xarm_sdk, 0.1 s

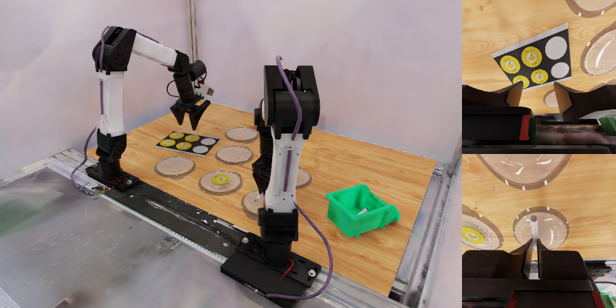R 195 -156 39, 21 2 -98, -9 -100 -4, 11. L 345 279 88, 27 -2 -96, -7 -100 1, 74. Camera -532 -560 621, 71 51 -49, 59 -81 0
right.set_servo_cartesian([195.3, -156.2, 39.0, -177.7, -11.9, -5.4])
right.set_gripper_position(110)
left.set_servo_cartesian([344.9, 279.0, 87.5, 179.7, -15.9, -3.7])
left.set_gripper_position(730)

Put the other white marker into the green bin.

right.set_servo_cartesian([211.1, -171.5, 73.1, -176.1, -15.2, -7.4])
right.set_gripper_position(42)
left.set_servo_cartesian([345.1, 278.9, 87.3, 179.6, -15.9, -3.7])
left.set_gripper_position(740)
